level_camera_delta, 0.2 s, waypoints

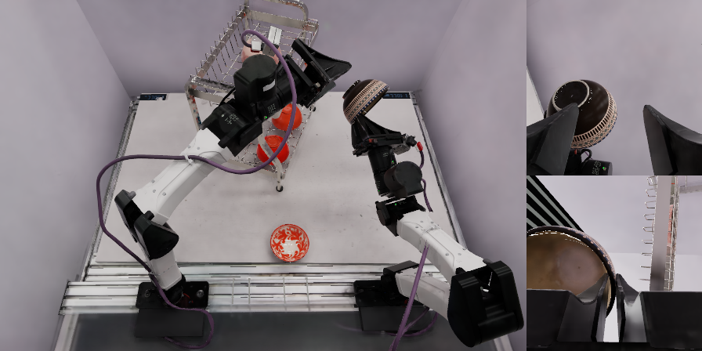R 211 599 518, -18 -31 93, -35 91 23, 7. L 134 468 519, 74 -2 67, 24 -92 -30, 70. Camera 969, -2 86 51, 100 3 0

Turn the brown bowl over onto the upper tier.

R505461479517499505493 L510511499499503500501
